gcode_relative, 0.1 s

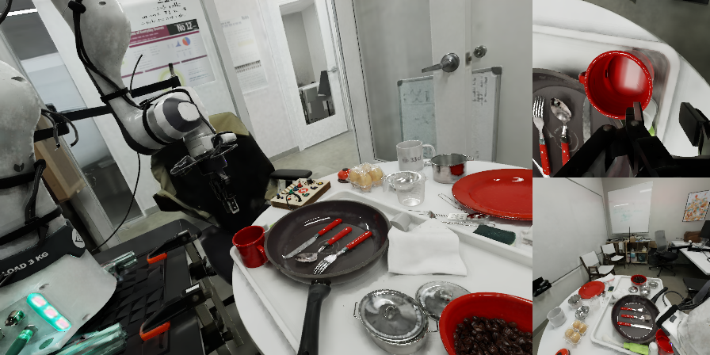R 341 190 148, 2 -26 -97, -15 95 -26, 40. Camera 241 -483 450, 30 89 -34, 87 -40 -28

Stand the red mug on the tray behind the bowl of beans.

G91 G1 X-0.2 Y-1.0 Z-3.6
